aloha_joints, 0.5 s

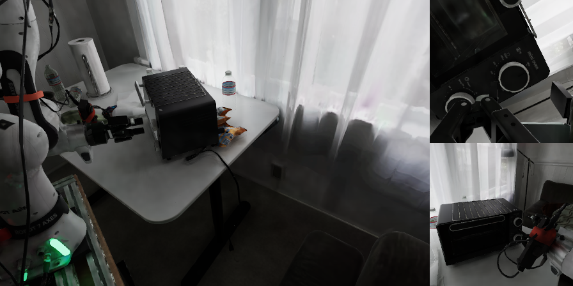R joints 38 19 29 -163 -99 85 -60, 336 173 168, 96 -27 -10, -5 -51 86, 63. Camera 149 -568 646, 42 66 -62, 81 -58 -7
[0.661, 0.337, 0.510, -2.851, -1.731, 1.487, -1.047, 0.72]

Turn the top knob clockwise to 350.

[0.664, 0.341, 0.492, -2.850, -1.762, 1.505, -1.059, 0.72]
